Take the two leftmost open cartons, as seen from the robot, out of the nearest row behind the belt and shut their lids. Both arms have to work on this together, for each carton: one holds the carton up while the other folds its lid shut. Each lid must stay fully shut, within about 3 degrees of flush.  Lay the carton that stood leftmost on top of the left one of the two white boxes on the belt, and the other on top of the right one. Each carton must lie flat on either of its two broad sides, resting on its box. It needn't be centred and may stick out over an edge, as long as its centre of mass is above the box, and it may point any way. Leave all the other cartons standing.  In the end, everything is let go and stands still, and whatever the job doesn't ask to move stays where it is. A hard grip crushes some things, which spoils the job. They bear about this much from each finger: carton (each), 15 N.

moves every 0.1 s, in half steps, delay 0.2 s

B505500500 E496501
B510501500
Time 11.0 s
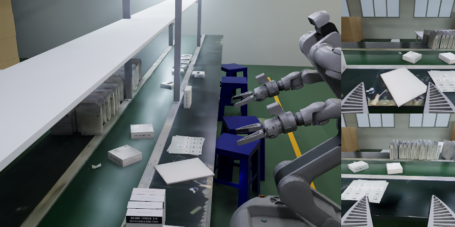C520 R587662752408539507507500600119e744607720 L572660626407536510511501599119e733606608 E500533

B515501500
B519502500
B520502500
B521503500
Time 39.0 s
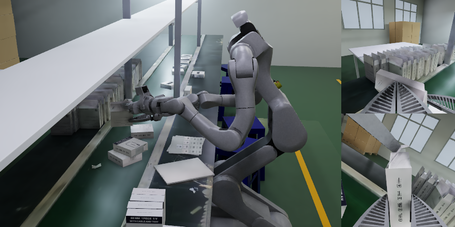C520 R446673724403521490482454587043e614652742 L439653712433524570572500569000e561651600 E500533

L491518511
L495514507
L498508504
L500504502
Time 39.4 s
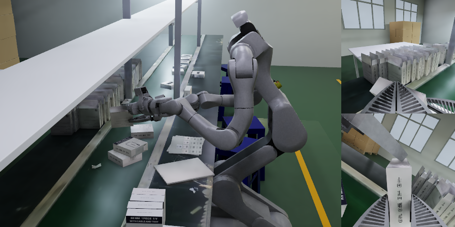C520 R446674724403521490482454587043e614652742 L437656716432524570572500570000e559652603 E500533

L504490483
L508478463
L512474459
L514478462
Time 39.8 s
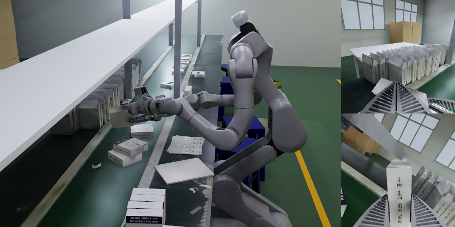C520 R446674724403521490482454587043e614652742 L437655715432524570572500570000e559652603 E500533

L510488479
L506500495
L504502502
L504502502
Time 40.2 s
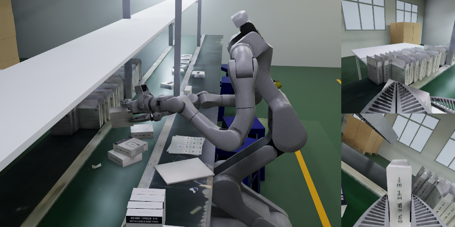C520 R446674724403521490482454587043e614652742 L438650707432524569572501570000e561651599 E500533

L504502502
L504502502
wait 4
R507502507508498501500 L505498491
R516506517516498502500 L512496481
R536518537531494505500 L526492459
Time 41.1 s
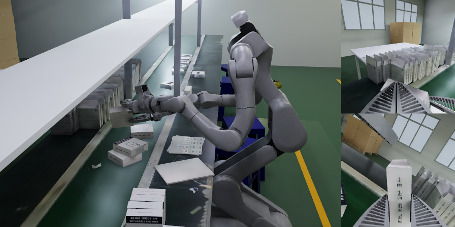C520 R446674724403521490481453586043e615651743 L439650707432524570572500570000e562651598 E500533

R550526555543492508500 L539490444
R560536560551490507500 L546490439
R564538560553490509500 L548492437
R564538560553488509500 L543494445
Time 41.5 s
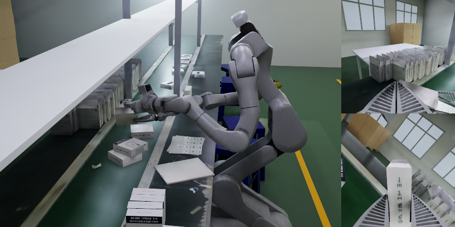C520 R453675732402517491481433572043e621648752 L444647698432524570572500570000e569649594 E500533

R564540558553488507500 L538496456
R564538560553490507500 L525496471
R564538560551490507500 L517498484
R562540558551490507500 L507498493
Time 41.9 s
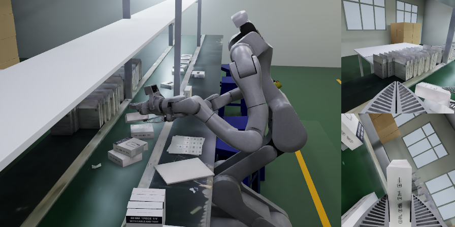C520 R464681745401513490484409539043e628639765 L452645687432524570572500570000e580646588 E500533

R560540556553490507500
R540544540532494503500
R521550528512498501500 L498496498
R507538511 L498496498
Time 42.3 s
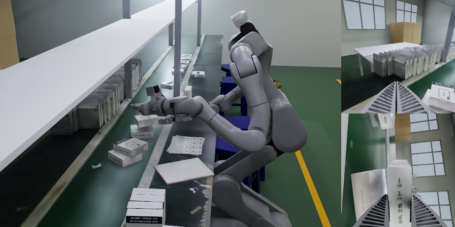C520 R476688755402511487488401504043e632632772 L454645686433525570572500570000e583646587 E500533

R499522506
R498514502500502500526
R498516502500502500526
R498510504500500500514
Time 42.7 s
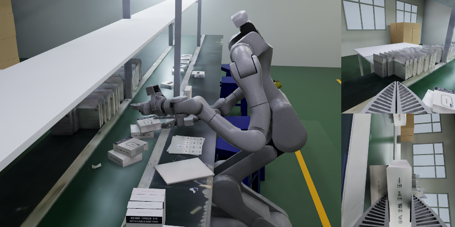C520 R478694757402512486488401501049e631633773 L454645686433524570572500570000e583645587 E500533

R499502506
R498498504
R497498506
R497498506
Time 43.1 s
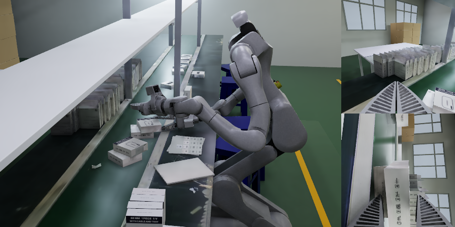C520 R478696757402512486488401501067e630634772 L454645685433524570572500570000e583645587 E500533

R499498506
R498500504
hold
hold
R510498503
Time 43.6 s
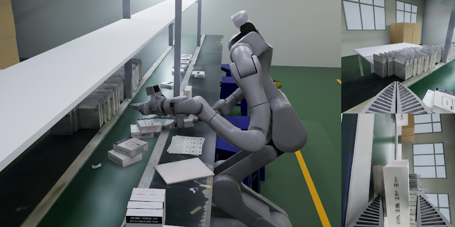C520 R478696757402512486488401501067e630633772 L454645685433524570572500570000e583645587 E500533

R519498504
R538494502
R551486503
R544460502
R532436503
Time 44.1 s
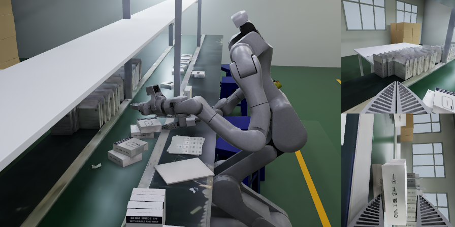C520 R482694759402511486489401501067e633630773 L454645685433524570572500570000e583645587 E500533

R526440499
R524452496
R516470496
R512484497
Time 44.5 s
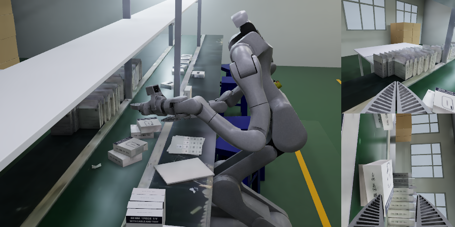C520 R487682759401510486489401501067e640622776 L454645685433524570572500570000e583645587 E500533

R506494501
R502502502
R500504502
R500504502
